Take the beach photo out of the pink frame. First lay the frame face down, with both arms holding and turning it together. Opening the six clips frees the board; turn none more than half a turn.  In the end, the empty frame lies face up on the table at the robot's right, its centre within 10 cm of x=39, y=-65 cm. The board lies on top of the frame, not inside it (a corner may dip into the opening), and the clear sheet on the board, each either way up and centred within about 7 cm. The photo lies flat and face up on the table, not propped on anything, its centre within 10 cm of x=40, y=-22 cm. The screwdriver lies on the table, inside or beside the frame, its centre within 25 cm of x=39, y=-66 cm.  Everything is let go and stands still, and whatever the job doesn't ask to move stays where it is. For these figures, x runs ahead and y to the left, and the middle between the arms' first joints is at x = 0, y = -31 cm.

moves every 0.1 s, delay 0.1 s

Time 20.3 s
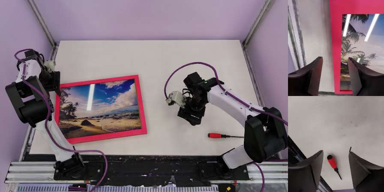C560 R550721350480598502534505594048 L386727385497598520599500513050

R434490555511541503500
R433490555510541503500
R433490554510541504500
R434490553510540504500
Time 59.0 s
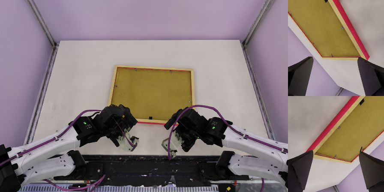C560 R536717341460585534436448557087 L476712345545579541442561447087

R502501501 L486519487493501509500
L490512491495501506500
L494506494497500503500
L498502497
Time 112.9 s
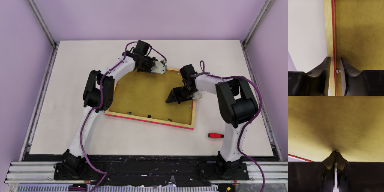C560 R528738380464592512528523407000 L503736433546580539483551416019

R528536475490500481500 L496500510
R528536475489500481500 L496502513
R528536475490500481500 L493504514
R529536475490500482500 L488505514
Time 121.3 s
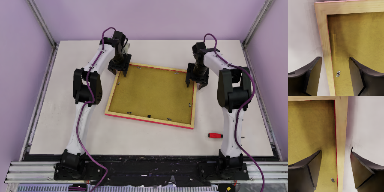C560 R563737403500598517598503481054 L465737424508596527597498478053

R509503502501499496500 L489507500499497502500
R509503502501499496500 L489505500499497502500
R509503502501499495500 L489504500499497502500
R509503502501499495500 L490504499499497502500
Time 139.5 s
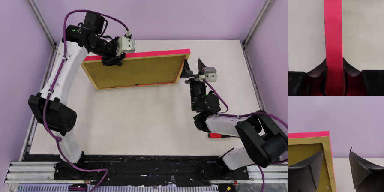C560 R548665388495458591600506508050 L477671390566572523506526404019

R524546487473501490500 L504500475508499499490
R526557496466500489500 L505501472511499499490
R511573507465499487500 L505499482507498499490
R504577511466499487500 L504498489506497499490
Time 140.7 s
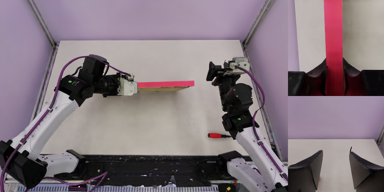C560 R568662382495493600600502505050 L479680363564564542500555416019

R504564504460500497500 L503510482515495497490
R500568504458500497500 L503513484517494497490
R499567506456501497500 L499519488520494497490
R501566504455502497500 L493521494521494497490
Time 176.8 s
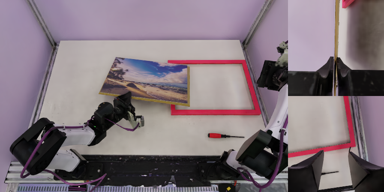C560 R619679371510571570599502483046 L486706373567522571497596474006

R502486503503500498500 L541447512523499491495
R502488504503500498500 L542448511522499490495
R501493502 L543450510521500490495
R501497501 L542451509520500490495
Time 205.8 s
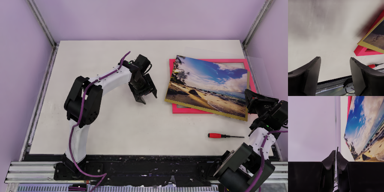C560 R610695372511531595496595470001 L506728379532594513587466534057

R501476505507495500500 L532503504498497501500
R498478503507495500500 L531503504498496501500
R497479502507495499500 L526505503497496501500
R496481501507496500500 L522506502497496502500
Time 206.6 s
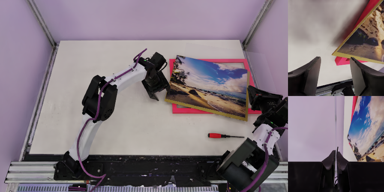C560 R612691373509527596497596473001 L522731384531594514586466537057

R497491500503498500500 L511512499
R498496500 L510511499
R499498500 L507508497
L507507497
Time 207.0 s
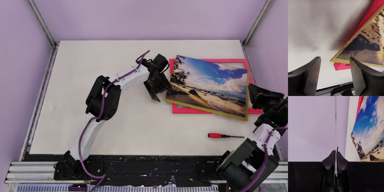C560 R611688374506524597497597476001 L523735385530595513587467538057

L507506498
L507506499
L507508499
L507508499
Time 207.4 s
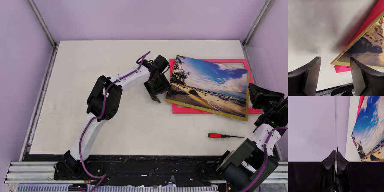C560 R611688374506524597497597476001 L523736385530595512587468538057

L507507499
L507506499
L506506497
L505506497
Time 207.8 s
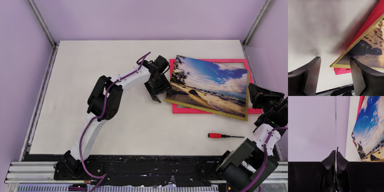C560 R611688374506524597497597476001 L524737385530594513587467538057

L505506496
L504506496
L504506496
L503506496
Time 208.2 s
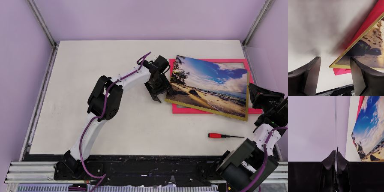C560 R611688374507524597497597476001 L525737385531594514586467538057

L501506496
L499505496
L498505497
L497505497
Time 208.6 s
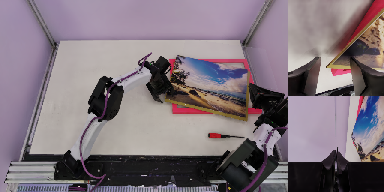C560 R611688374507524597497597476001 L526737385531594514586466538057

L497504497
L497504497
L497504497
L497503497
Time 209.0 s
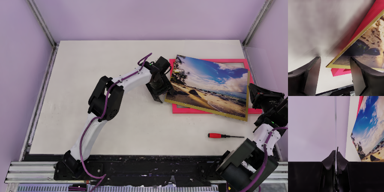C560 R611688374507524597497597476001 L526738385531594514586466539057

L497503497
L497503497
L498502499500501500500
L499501501501501499500
L496500500
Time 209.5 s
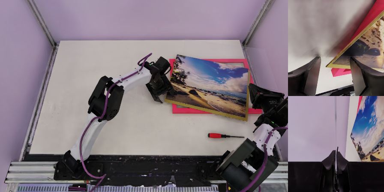C560 R611688373507525597497597476001 L526738385531594514586466539057

L491500498502501499500
L485500495
L480500493
L476500489
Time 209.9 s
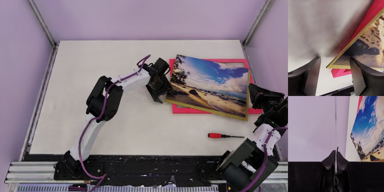C560 R611688373507525597497597476001 L526738385534592518584461537057

L472500486497502503500
L468500486496501504500
L465500487496501505500
L464501486495501506500
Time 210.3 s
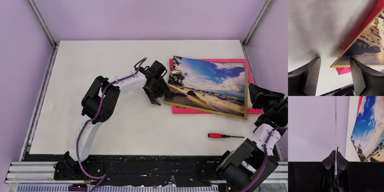C560 R611688373507525597497597476001 L522738381537591517584460537057

L465502486495500507500
L470499489495500507500
L473497490496500507500
L481491497499501503500
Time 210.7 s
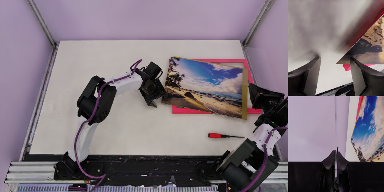C560 R611688373507525597497597476001 L519738380536592516584460537057

L487484501501501500500
L493478506505502494482
L499471512509502489482
L499469512511502485487
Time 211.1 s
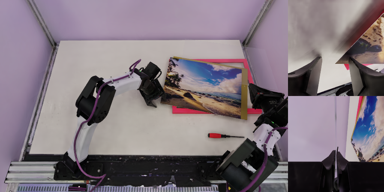C560 R611688373507525597497597476001 L518738379539591516583458536041

L499469513512502483500
L500467513513502481500
L502465514514502479500
L504464515515502478491
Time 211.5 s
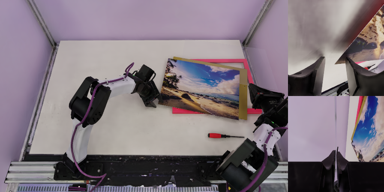C560 R611688373507525597497597476001 L515738378546587519579450535040

L505462516516502477491
L506461517517502476494
L506461516517501476500
L503465515515501478500
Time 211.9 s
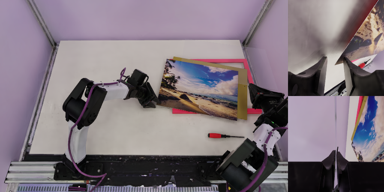C560 R611688373507525597497597476001 L514738377558578525571437531032

L501467513514500479500
L500471511511500483500
L499473510509500487500
L499476509507500490500
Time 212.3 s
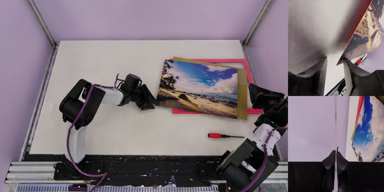C560 R611688373507525597497597476001 L512738377567568529562427528032

L498478508506500492500
L498479507505500493500
L497481506504500495500
L496484505503500496500
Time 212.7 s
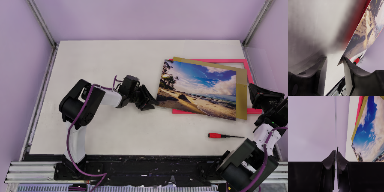C560 R611688373507525597497597476001 L512738376570565530559424527032

L495486504503500497500
L494487503502500498500
L495487504
L495487504
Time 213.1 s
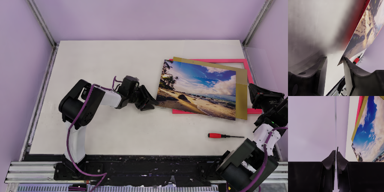C560 R611688373507525597497597476001 L512738376570564530558423527032

L495487504
L495487504
L495487504
L496487504
L499487505503500498500
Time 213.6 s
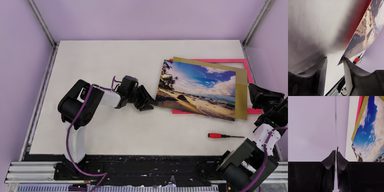C560 R611688373507525597497597476001 L511738376570565530559424529032

L502488505504501497500
L504490504504501497500
L505490505504501497500
L505490505504501497500
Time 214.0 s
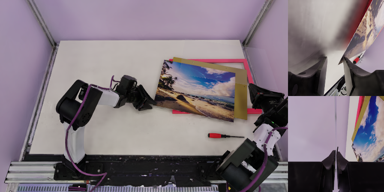C560 R611688373507525597497597476001 L509737376569566530559425529032

L505491504504501497500
L505492504503501497500
L504494503502501498500
L503496502
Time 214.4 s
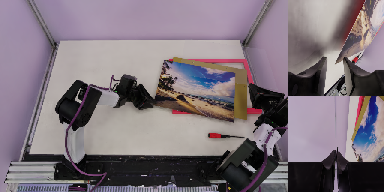C560 R611688373507525597497597476001 L510736377570564531558423527032

L502498501
L502498501
L502498502
L502498502
L502498502
L501499502
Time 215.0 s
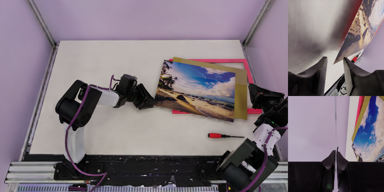C560 R611688373507525597497597476001 L510735377571563531557422526032

hold
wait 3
L504497502502499497500
L508493505504499495500
L510495503504499494500
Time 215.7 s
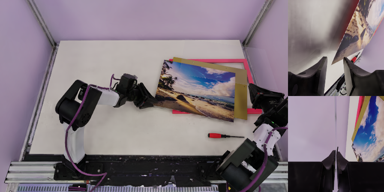C560 R611688373507525597497597476001 L511734378572561533556421524032

L510501499502499494500
L508509493499499496500
L506517487497500498500
L503522485495500499500
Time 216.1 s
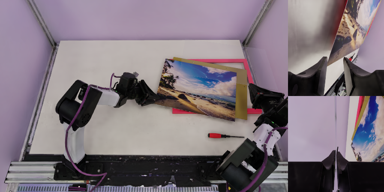C560 R611688373507525597497597476001 L514730380575555536552417519032

L500523486494499500500
L498522489493499501468
L498520490494499501468
L498520490494499501480
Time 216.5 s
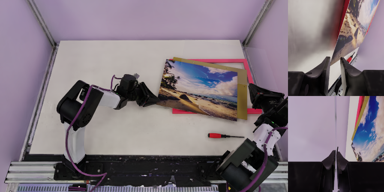C560 R611688373507525597497597476001 L514731379576554536551416519012

L498520490494499502500
L497521490494499502500
L497520491494499502500
L498515493495499502497
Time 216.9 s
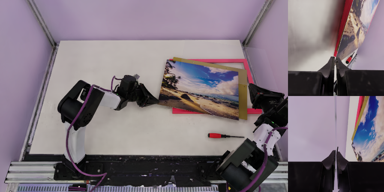C560 R611688373507525597497597476001 L515733378576554535550416520003

L499508496497499501497
L501498498499500498497
L503491500501500495497
L503482501504501490497
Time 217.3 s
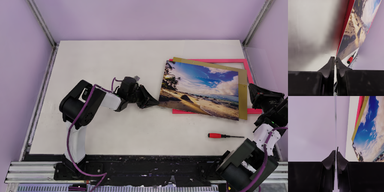C560 R611688373507525597497597476001 L515734378577554535550416521003

L503473502507501485497
L501466502510501482497
L499461502512501480497
L495461504512501480498
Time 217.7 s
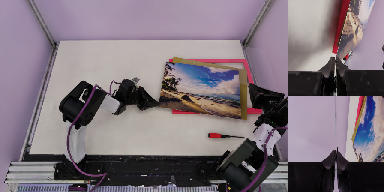C560 R611688373507525597497597476001 L515731375582544535540410518003

L492461505512500480498
L492468506510500484498
L493476504508500487499
L495482504507500490499
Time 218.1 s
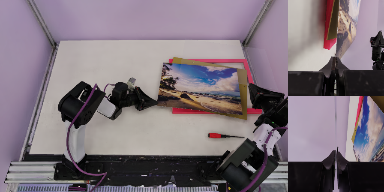C560 R611688373507525597497597476001 L513726374587531538527405514001

L495487503505499493499
L495489504504499495499
L496489506504499496499
L497489507505499497499
